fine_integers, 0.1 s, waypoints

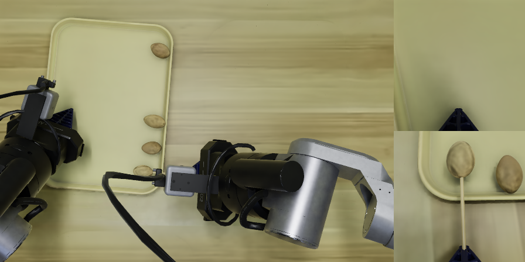R 283 11 35, 4 57 -82, 100 -6 1, 2. L 394 221 14, 60 -22 -77, -34 -94 0, 0. Camera 300 -3 849, 7 0 -100, 0 -100 0
28294,1082,3490,-19413,-18268,-6117,161,39431,22098,1383,28040,-4958,10130,0

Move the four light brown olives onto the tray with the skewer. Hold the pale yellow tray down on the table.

27790,84,1990,-19126,-18566,-5816,0,38671,22370,590,28227,-4922,9739,0
